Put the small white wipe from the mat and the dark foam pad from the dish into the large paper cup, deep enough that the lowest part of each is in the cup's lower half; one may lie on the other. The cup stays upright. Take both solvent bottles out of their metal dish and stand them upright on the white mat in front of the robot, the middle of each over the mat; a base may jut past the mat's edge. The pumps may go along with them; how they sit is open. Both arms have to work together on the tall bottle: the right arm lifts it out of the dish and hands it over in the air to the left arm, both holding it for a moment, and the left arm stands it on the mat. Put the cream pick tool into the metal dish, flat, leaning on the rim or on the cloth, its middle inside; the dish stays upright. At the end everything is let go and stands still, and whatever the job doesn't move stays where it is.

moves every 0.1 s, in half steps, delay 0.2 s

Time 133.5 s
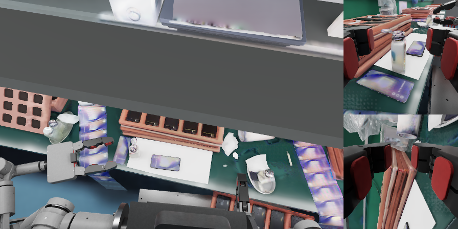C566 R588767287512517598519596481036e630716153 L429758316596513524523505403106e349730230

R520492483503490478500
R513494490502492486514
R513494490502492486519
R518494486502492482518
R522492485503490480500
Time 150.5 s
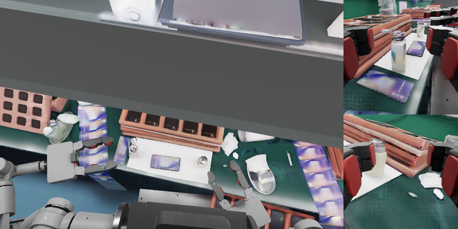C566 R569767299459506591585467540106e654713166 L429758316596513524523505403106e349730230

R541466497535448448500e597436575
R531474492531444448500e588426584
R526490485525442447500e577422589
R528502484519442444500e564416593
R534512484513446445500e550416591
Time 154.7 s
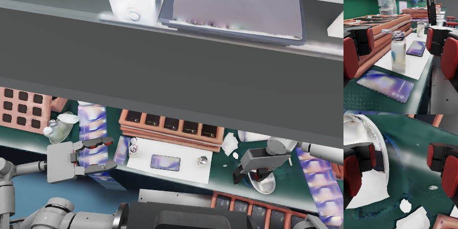C566 R597784287496597475401493490106e637631275 L429758316596513524523505403106e349730230

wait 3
R500502500
R500504500
R500506500
R500504500
R500504500
R500504500
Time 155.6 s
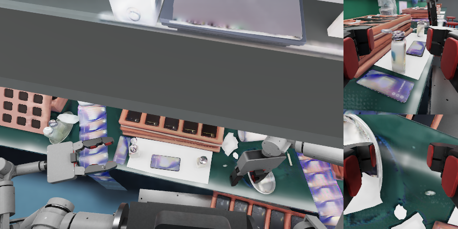C566 R597786286496597474401494490106e634631277 L429758316596513524523505403106e349730230

R500506500
R500504502
R500504502
R500504500
R500500500
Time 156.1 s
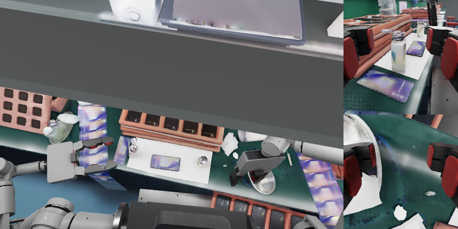C566 R597787287496597474401493490106e633632278 L429758316596513524523505403106e349730230

R500500500
R500500500
R500496500
R500496500
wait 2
R500502500
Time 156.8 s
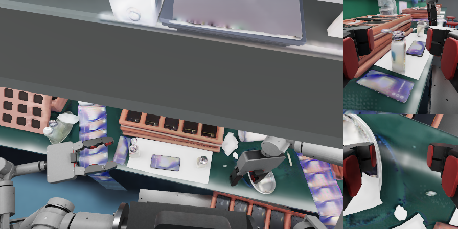C566 R597787287496597474401494490106e634632277 L429758316596513524523505403106e349730230

R500504500
R510504497
R521502495
R527500493
R529500494
R525500493
R525502493
R527502493
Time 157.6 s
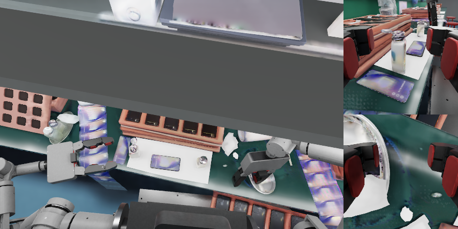C566 R602787286496597475401493489104e637631275 L429758316596513524523505403106e349730230

R521500497
R515500496
R513500496
R508500499
R504500499
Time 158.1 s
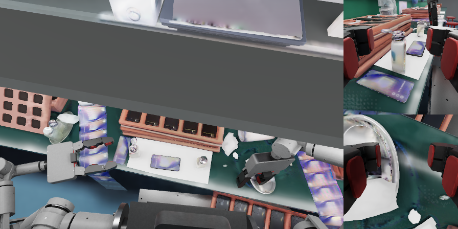C566 R606787285496597475401493489102e640631274 L429758316596513524523505403106e349730230

R502496500
R502490500
R502474500
R500460500
R509476505504500499500
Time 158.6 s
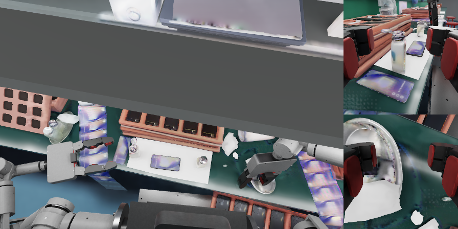C566 R608784283497596474401494489106e641630272 L429758316596513524523505403106e349730230

R520494513511500495500
R526502514515500496500
R520500513512500498500
R519500513511502495500
R520502513511502495500
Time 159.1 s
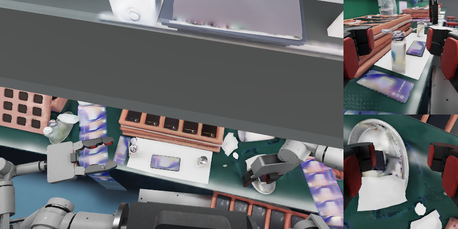C566 R613781285499598482401497488106e642625265 L429758316596513524523505403106e349730230

R519502513510500497500
R517502512510500497500
R515500510508500497500e484480482
R513500508508500497500e482482483
R511502506508500497500
